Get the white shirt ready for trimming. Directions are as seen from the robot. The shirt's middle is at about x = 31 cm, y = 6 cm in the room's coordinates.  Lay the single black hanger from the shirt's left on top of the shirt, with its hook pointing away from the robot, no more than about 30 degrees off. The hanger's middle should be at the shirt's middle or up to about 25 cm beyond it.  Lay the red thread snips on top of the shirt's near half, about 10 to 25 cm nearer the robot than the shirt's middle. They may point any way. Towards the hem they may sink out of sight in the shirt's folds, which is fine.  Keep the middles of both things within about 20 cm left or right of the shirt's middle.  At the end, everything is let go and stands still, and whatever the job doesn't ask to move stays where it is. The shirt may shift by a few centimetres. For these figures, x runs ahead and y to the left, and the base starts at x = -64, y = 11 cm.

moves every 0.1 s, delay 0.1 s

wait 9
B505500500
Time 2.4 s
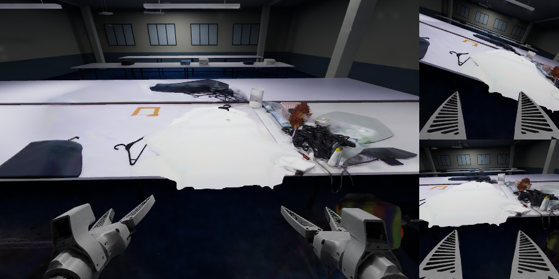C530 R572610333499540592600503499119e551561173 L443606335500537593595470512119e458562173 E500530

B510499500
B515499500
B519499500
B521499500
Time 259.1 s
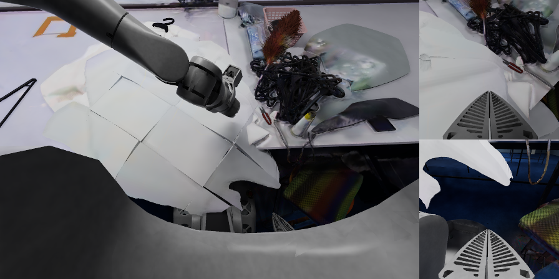C560 R570709270482556581598500522000e567586200 L522631358533581548582500443000e433502322 E500560

hold
hold
R501502497499501500500e501500500
R505506489497502501500e504499499
R511512478494503501500e509497498
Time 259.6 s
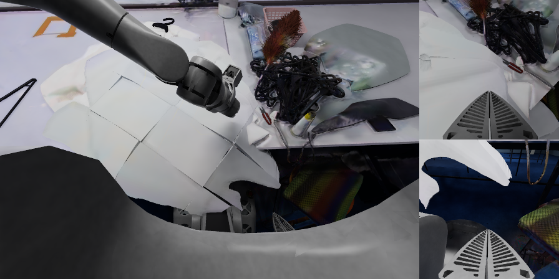C560 R571709270483556581598500521000e568586200 L522630358533581548582500443000e433502322 E500560

R516517465492504501500e515495496
R519519454490505501500e520494495
R525520446488506501500e522491493
R526518441487507501500e525488491
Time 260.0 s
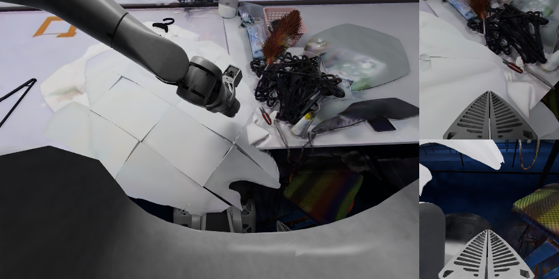C560 R577715260487563576599503515000e574584199 L522630358533581548582500443000e433502322 E500560

R524514442487506501500e529485490
R521508450488506501500e532482490
R530501458490506499500e535477487
R529494465491505499500e536472485
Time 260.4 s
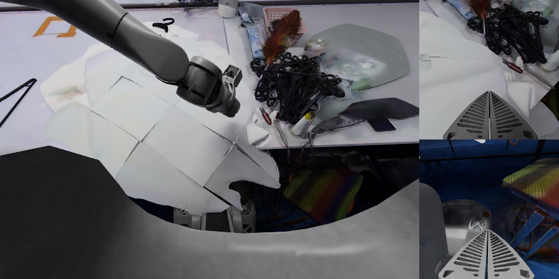C560 R583720245490572568600507506000e586580198 L522630358533581548582500443000e433502322 E500560

R528487472492503499500e541468488
R525479485495500498500e545466493
R519475497498498498500e540468499
R509472509500496499500e534471503
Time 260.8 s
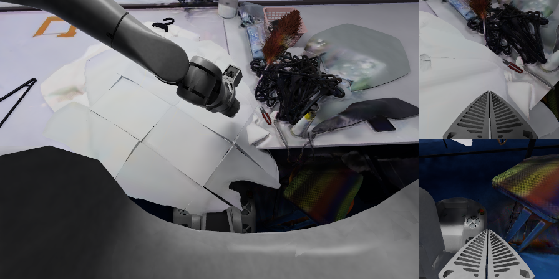C560 R590714243492575565600507504000e600571196 L522630358533581548582500443000e433502322 E500560

R504467521502495498500e533471505
R500464525504493498500e530471507
R495463527505492498500e526474509
R492462529506492498500e524475510
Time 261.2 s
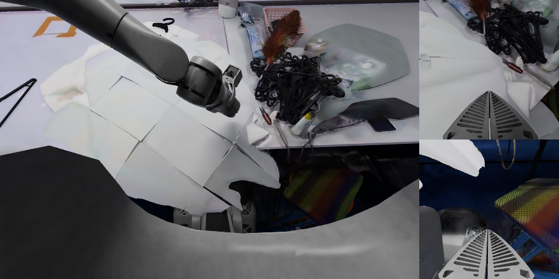C560 R590700257488570570599505512000e612561199 L522630358533581548582500443000e433502322 E500560

R489463527506492498500e521476511
R488466522505493499500e517479510
R488472517504494499500e514482508
R491480508502495499500e510486506
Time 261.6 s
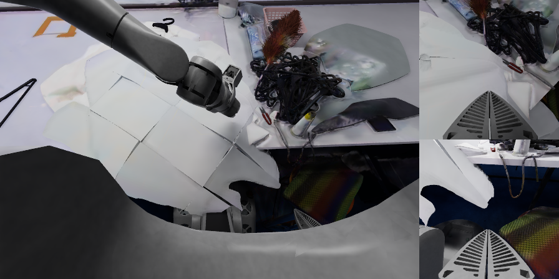C560 R584685272482562576597501523000e619554204 L522630358533581548582500443000e433502322 E500560

R495489501500497499500e506491503
R499497494e502495500
R500502491
R501503491
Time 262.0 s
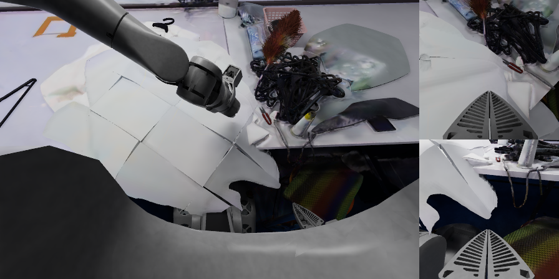C560 R582680275479561577596500527000e622551205 L522630358533581548582500443000e433502322 E500560

R501502492
R501502492
R501502492
R501502495
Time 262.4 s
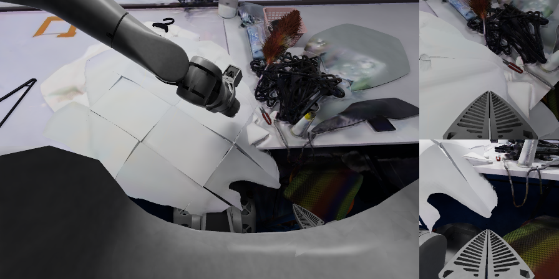C560 R582680274479561576596500527000e622551205 L522630358533581548582500443000e433502322 E500560

R501501497
hold
hold
hold
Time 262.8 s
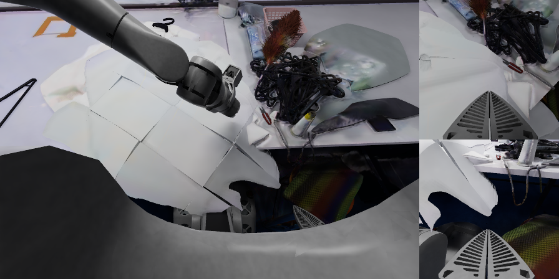C560 R582681273479562576596500527000e622550205 L522630358533581548582500443000e433502322 E500560

hold
R503498505499498500500
R506495509498496499500
R514489521496490498500
R520484529494485497500
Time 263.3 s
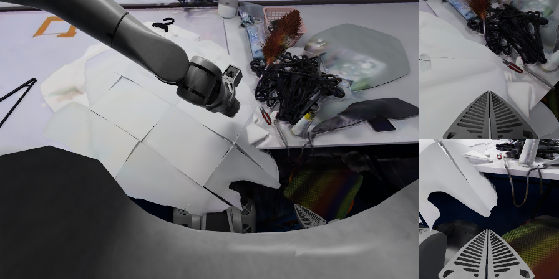C560 R584679275477564573595500530000e625547209 L522630358533581548582500443000e433502322 E500560

R525480537494483496500
R525478543495482496500
R520489523488481495500e501462492
R521494525483477494500e499469490
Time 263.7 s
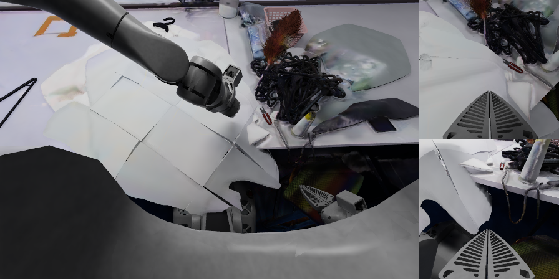C560 R590672292467566568588497547000e631537219 L522631358533581548582500443000e433502322 E500560

R518499544482475492500e501480506
R516504558482474490500e503490528
R512506559483476490500e503502534
R504508555485480491500e502516534
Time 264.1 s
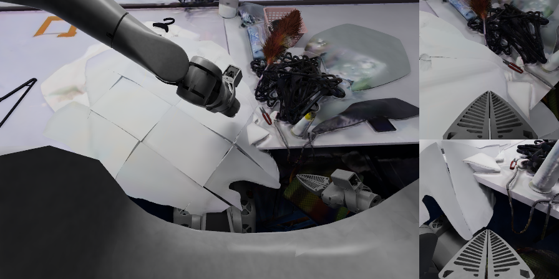C560 R590673305459574553577497564000e631535220 L523631358533581548582500443000e433502322 E500560

R501505536491490494500
R497495539500495497500
R496492528503497500500
R498492519503499500500
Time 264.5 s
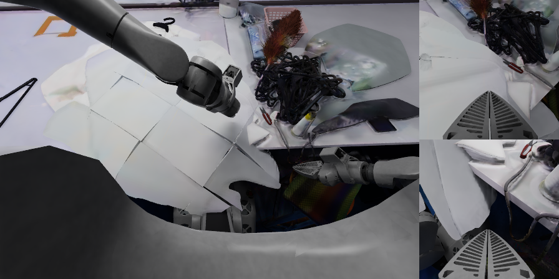C560 R591676314457583537567501574000e632539228 L522631358533581548582500443000e433502322 E500560

R499494513
R499496508
R499497506
R499497506
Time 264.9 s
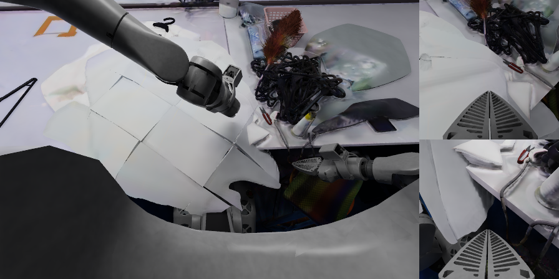C560 R591676316458582538567500575000e632539229 L522631358533581548582500443000e433502322 E500560

R499498505
R500498505
R500499503
hold
hold
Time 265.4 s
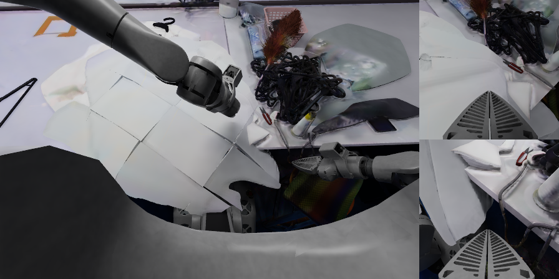C560 R591675318458582539567499575000e632540229 L522631358533581548582500443000e433502322 E500560

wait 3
L493497502
L486493504
L469486506
L457479509
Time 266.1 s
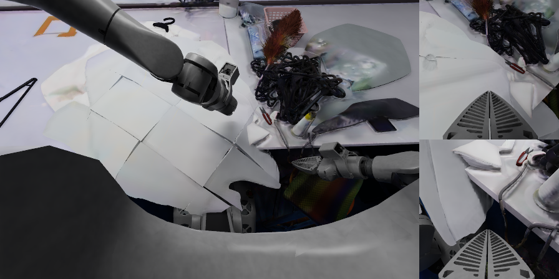C560 R591675317457582538566499575000e632540229 L518629359533581548582500443000e429499320 E500560

L449477514
L447477517500498501500
L445482519499496501500
L445486521499495500500e458494468
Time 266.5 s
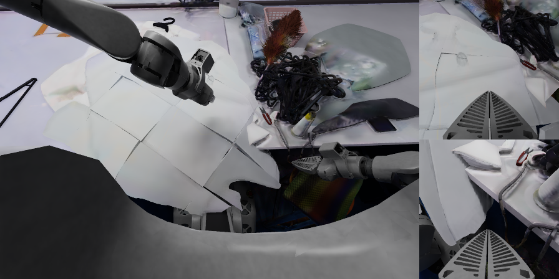C560 R591673321457582538566499575000e633538233 L498620366531582548583501445000e413489313 E500560

L443489522500494500500e459501468
L441493521499493501500
L444493520499493501500
L447492521499493500500e474505472
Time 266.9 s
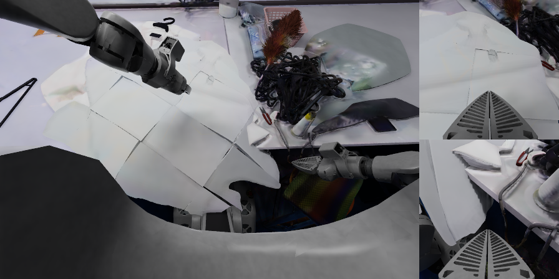C560 R591673321457582538566499575000e633538233 L476616374527583549587501451000e399488301 E500560

L454493517499494500500e477507475
L459496513499495500500
L473498508
L483499505
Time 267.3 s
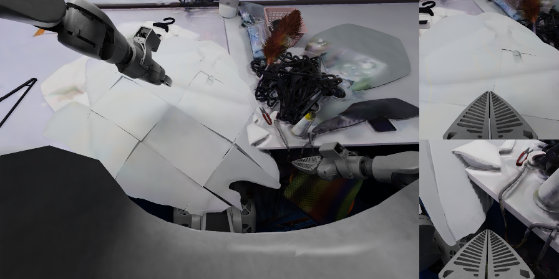C560 R591673321457582538566499575000e633538233 L460614380523583550591500458000e392489292 E500560

L492500502
L496501500
L499502499
L499502498
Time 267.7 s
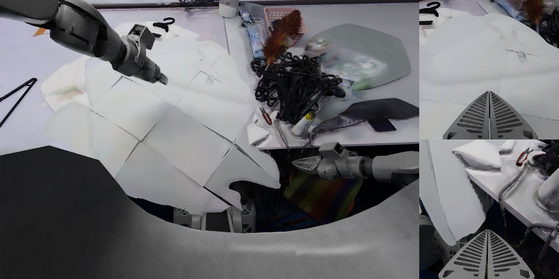C560 R591673321457582538566499575000e633538233 L457613382523583551591500458000e391489291 E500560

L499502498
L499502498
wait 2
R499491499499502500500
R498482499499504500500
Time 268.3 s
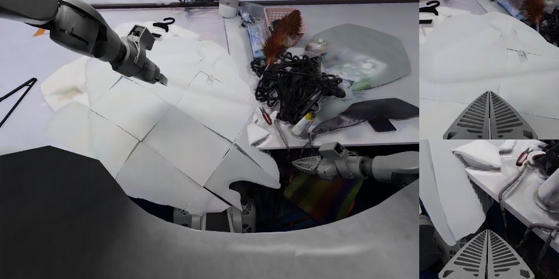C560 R591671324457581540566498575000e632538231 L457614381523583550591500458000e390489291 E500560

R495471479495508499500
R495459473493512499500e488497442
R494452468492514499500e486495444
R495447474493515498500
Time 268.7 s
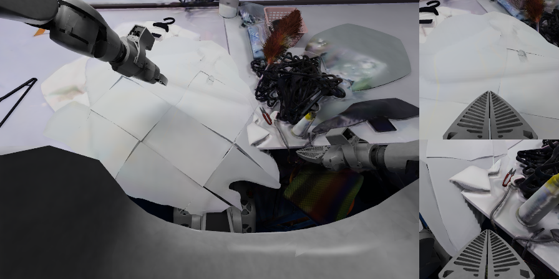C560 R589653325464582543575498566000e630538218 L456614381523583550591500458000e390489291 E500560

R489446488493515498500
R484449497493515498500
R477458521495512497500
R472465541497510496500
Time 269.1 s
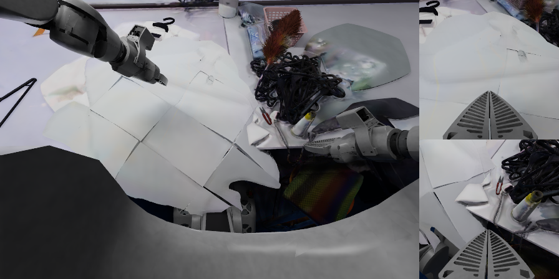C560 R584632323475587543588502548000e628537214 L457614381523583550591500458000e390489290 E500560

R468468555498509496500
R467469560498509496500e511478598
R467472566498510497500e503496602
R481481548500505496500e498509569
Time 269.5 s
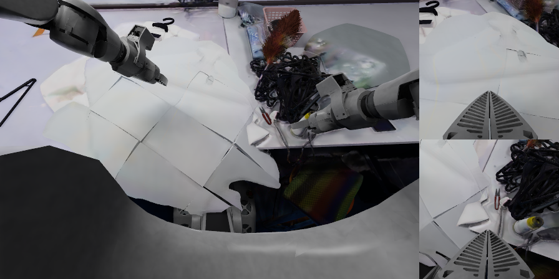C560 R572626334483590540594503534000e632539236 L457616379523583550590500457000e390491289 E500560

R479472563501509497500e488537582
R476468586502510497500e480534602
R463467604501510497500e475513624
R452468620500508497500e467496642
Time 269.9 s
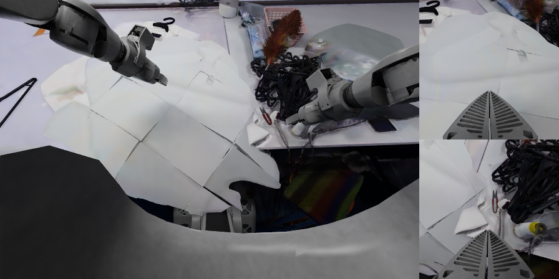C560 R570626343487592538596503527000e632543253 L456614381523583550591500458000e390489290 E500560

R448467636500508496500e457483655
R448466638500506494500e451474657
R450464639500505491500e446464655
R457461627500502489500e449453642
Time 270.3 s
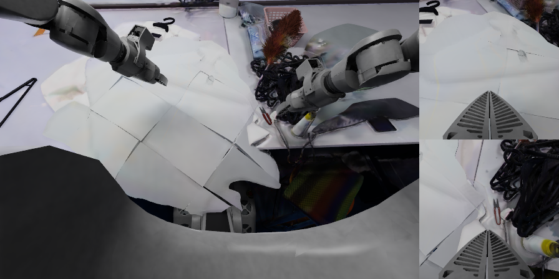C560 R564629358484592536598510517000e627551267 L456614381523583550591500458000e390489290 E500560

R467460613501500487500e454444626
R481458595503499485500e463442602
R494458577505499486500e472446576
R502460559506499489500e482456550
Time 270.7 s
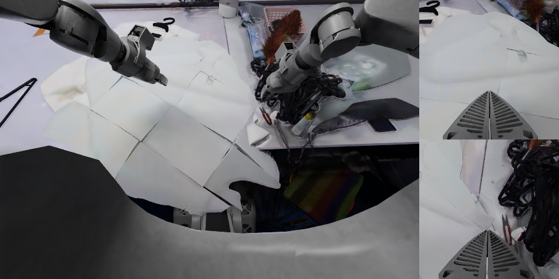C560 R554630375490594532599506514000e618549287 L457616379523583550590500457000e390491289 E500560

R502465540506500494500e491473525
R498482517504500499500
R498497503
hold
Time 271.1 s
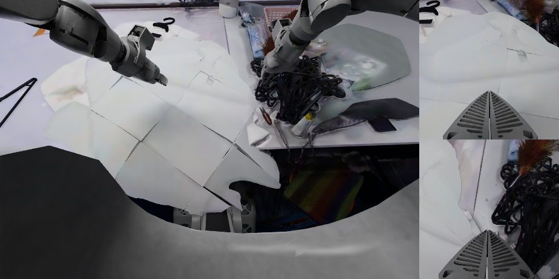C560 R555619389495593537599500515000e614539301 L456614381523583550591500458000e390489290 E500560

R498501499
R497501499
R498501499
hold
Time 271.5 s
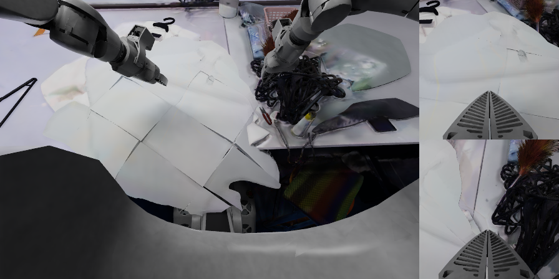C560 R554619389494593537599500515000e615539301 L456614381523583550591500458000e390489290 E500560

hold
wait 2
R499501501499503501500
R499502503500505502500
R498504507500511504500
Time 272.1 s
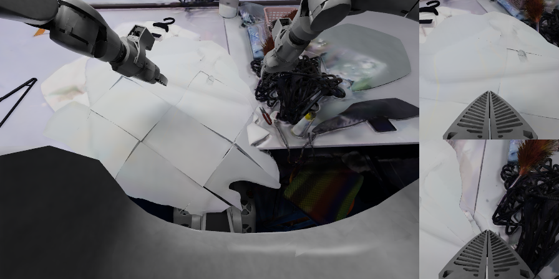C560 R554619389494592538599501513000e615538301 L456614381523583550591500458000e390489290 E500560

R497507507499515505500e500494502
R496509507499517506500e500493503
R496496519502518507500
R496496518502518507500
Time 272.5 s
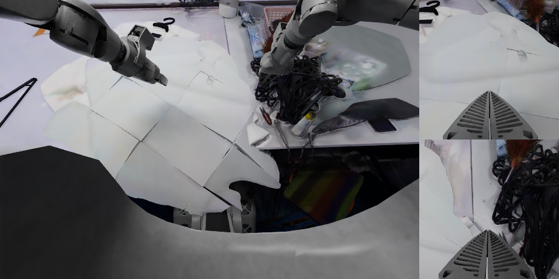C560 R553624388495592538599508492000e614540297 L457616379523583550590500457000e390491289 E500560

R497502514501519506500
R497500516502519506500
R496497517502518506500
R496499514501517506500
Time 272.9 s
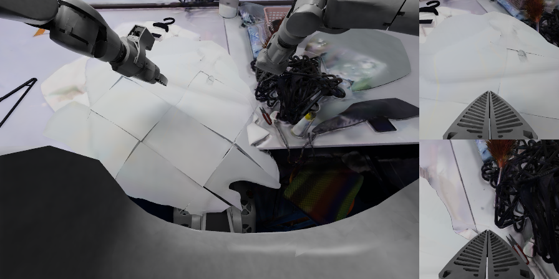C560 R552626393497591540593518467000e613539299 L457616379523583550590500457000e390491289 E500560

R497499515501518506500
R498500513501515505500
R498500510501512504500
R499501505500508503500e496488508
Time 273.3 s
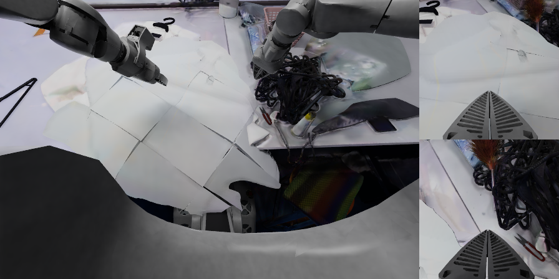C560 R550626398499590543581526448000e610539301 L457616379523583550590500457000e390491289 E500560

R499503502499505502500e497484508
R500490510501503501500
R499490508
R501496503
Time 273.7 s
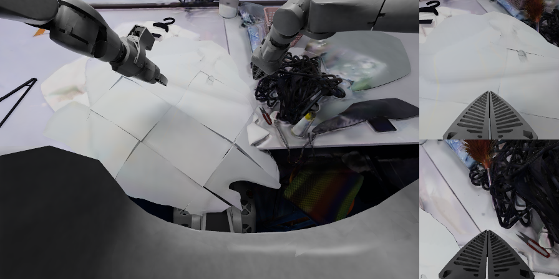C560 R549628398499591542577527443000e609536303 L457616379523583550590500457000e390491289 E500560

R501497502
R501498502
hold
hold
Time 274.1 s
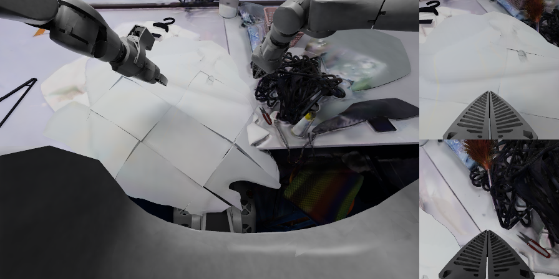C560 R550627399499591542577527442000e609536303 L457616379523583550590500457000e390491289 E500560

R500502500
R500504500
R500506500
R500508500e499491503
R500507499e499488504
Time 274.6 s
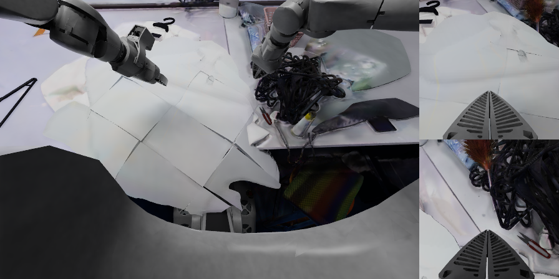C560 R550629398500591541577526442000e609535304 L457616379523583550590500457000e390491289 E500560

R500500500500500500500
hold
R500502499
hold
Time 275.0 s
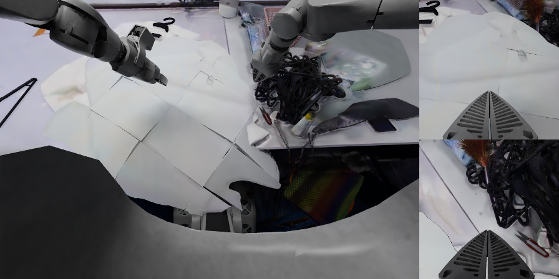C560 R550631398500591540577526442000e609533304 L457616379523583550590500457000e390491289 E500560

hold
R498502502
R498504503502500500500
R497505504
R498507501e498497503
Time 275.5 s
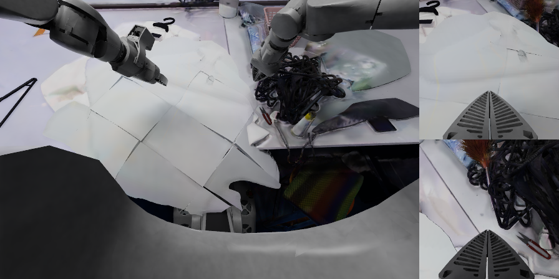C560 R550630399500591542577527442000e609533305 L457616379523583550590500457000e390491289 E500560

R499510499e498496503
R499504503
R499500504
R500503501
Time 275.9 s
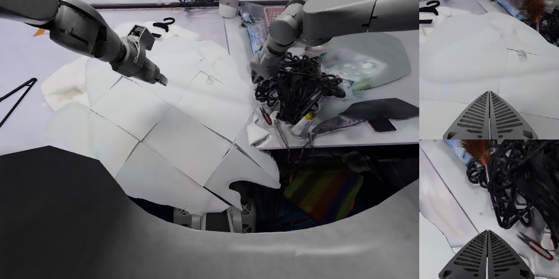C560 R550633399500591542577527442000e608532305 L457616379523583550590500457000e390491289 E500560

R500505501
R500507501
R500509499
R500509498
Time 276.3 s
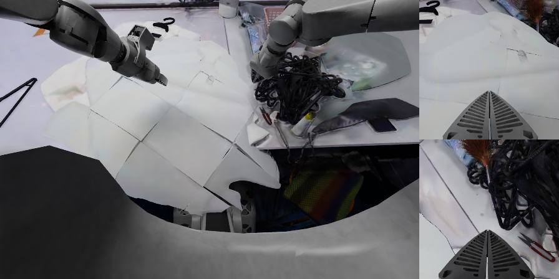C560 R550634400500591542577527442000e608532305 L457616379523583550590500457000e390491289 E500560

R500511497e499499501
R500513496e498500501
R499508500
R499504504
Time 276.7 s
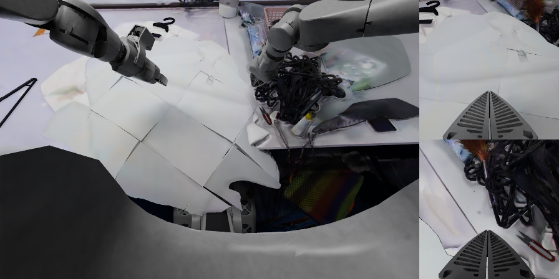C560 R550637398500591541577526442000e607533306 L457616379523583550590500457000e390491289 E500560

R500505501
R500507499
R500509498
R500511498
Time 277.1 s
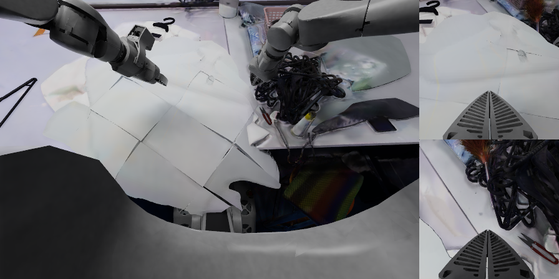C560 R549637400500591543577527442000e607533306 L457616379523583550590500457000e390491289 E500560

R501513496
R501514495
R501514495
R500514495
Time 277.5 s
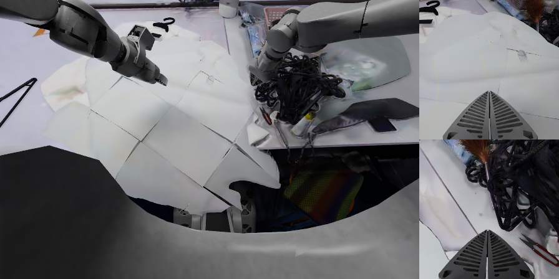C560 R550639400500590543577528442000e607533306 L457616379523583550590500457000e390491289 E500560

R500515495
R500515495
R500514494
R500514494
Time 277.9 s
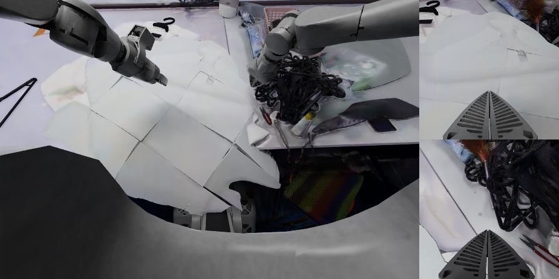C560 R549641400500590543577528442000e606534306 L457616379523583550590500457000e390491289 E500560

R501514495
R501515495
R500515495
R500514494
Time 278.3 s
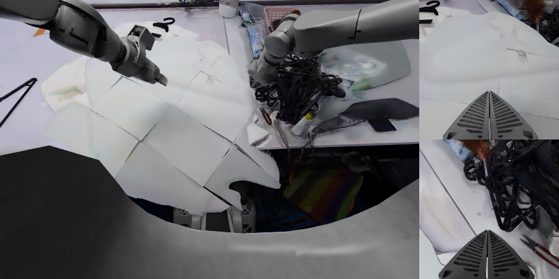C560 R550643401500590543577528442000e606535306 L457616379523583550590500457000e390491289 E500560

R500514494
R500515494
R500515494
R500514494
